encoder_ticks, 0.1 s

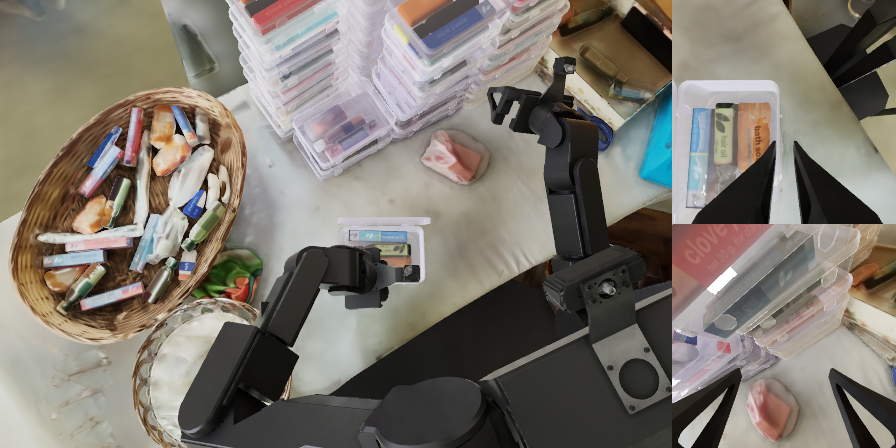R joints -4 -8 -10 -108 -11 -15 59, 444 -230 134, 78 -1 -63, -33 -86 -40, 99. L joints 29 -40 -61 97 24 -64 -40, 247 120 32, -19 -42 -89, -91 42 0, 19. Camera 97 282 1243, 23 -11 -97, -42 -91 0
2003,1957,1937,819,1927,1876,2720,99,2373,1592,1358,3156,2324,1320,1595,19

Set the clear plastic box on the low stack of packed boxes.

2003,1957,1937,819,1927,1876,2720,99,2369,1596,1361,3145,2305,1320,1615,20
